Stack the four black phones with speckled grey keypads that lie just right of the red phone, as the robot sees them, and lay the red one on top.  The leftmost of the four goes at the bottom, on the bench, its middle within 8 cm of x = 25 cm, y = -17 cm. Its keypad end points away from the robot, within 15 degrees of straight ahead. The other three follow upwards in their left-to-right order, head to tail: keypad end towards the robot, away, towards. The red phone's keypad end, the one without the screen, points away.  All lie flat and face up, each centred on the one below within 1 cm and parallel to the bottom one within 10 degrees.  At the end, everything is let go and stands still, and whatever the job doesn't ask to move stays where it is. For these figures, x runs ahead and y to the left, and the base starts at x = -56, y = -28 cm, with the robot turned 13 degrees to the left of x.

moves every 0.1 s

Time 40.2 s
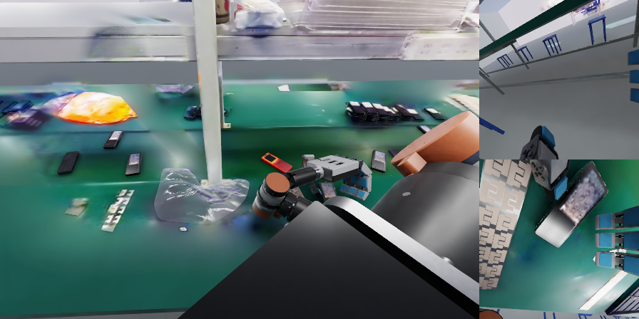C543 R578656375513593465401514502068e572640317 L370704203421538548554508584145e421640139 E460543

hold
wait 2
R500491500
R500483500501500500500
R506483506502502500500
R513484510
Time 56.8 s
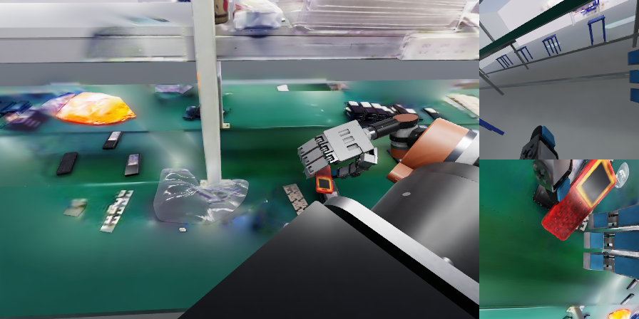C543 R571640384493593536598514483039e649594341 L370704203421538548554508584145e420640139 E460543

R508498474500483500500
R505498483500489500500
R503499491500494500500
hold
hold
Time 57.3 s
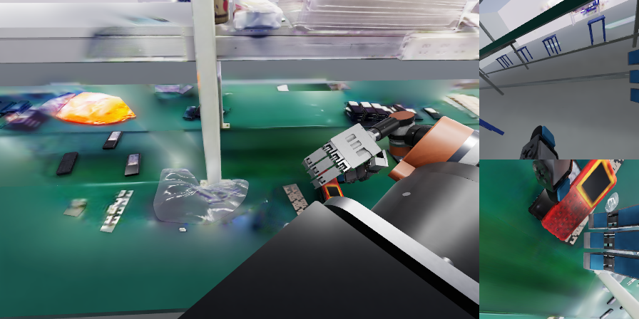C543 R573639375486593534599514502039e648593344 L370704203421538548554508584145e420640139 E460543

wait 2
R506505501500501500500
R512509502500502500500
R511515501
R509520501500501500500
R504517500
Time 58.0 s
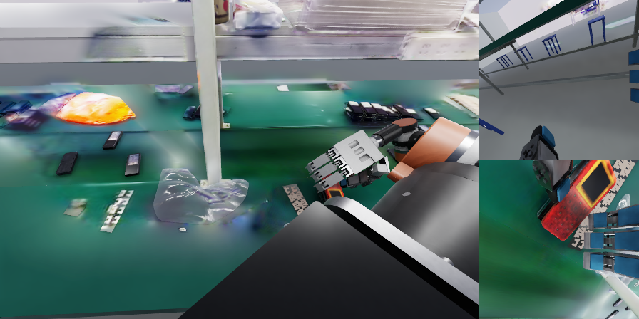C543 R578645376486593535599514500039e648594343 L370704203421538548554508584145e420640139 E460543

R501513499
R500508499
R500505500
R500503500
hold
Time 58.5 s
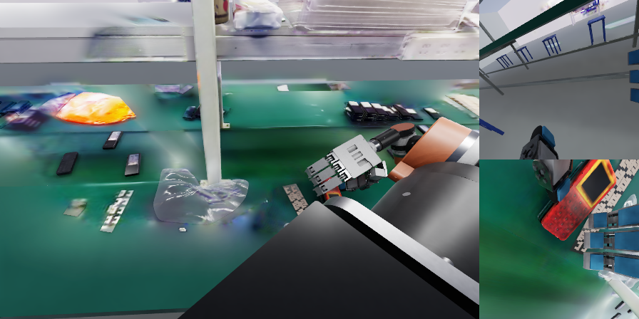C543 R578650376487593534599514500039e647596342 L370704203421538548554508584145e420640139 E460543

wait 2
R500500500500500500524
R501500500500500500524
R501499500500500500521
R500498500500500500512
R500490500500500500506
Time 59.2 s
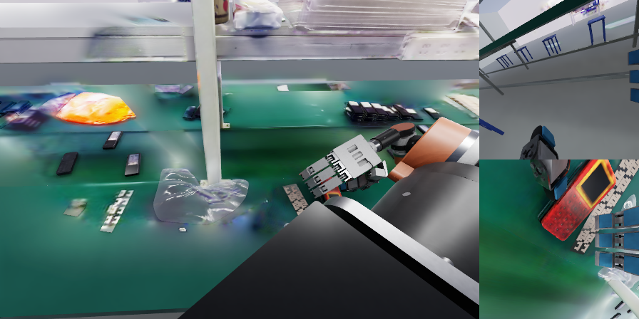C543 R578649376487593534599514500067e648596342 L370704203421538548554508584145e420640139 E460543

R500482500
R500477499
R500474499
R501473498
R500473497
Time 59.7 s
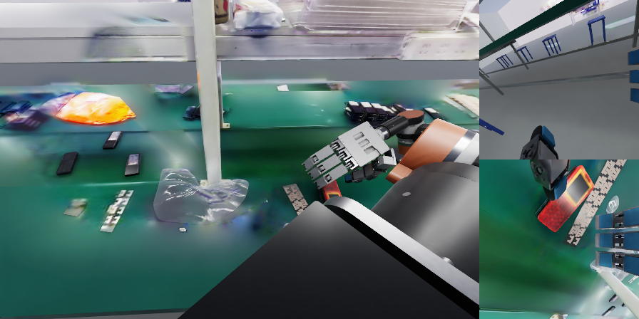C543 R578636375487593534599514500068e651589342 L370704203421538548554508584145e420640139 E460543

R500475495
R500477494
R500487497
R501497500
hold
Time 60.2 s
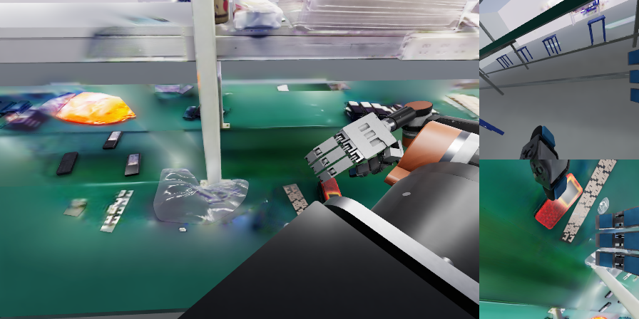C543 R578628373487593534599514500068e653585341 L370704203421538548554508584145e420640139 E460543

hold
hold
hold
hold
hold
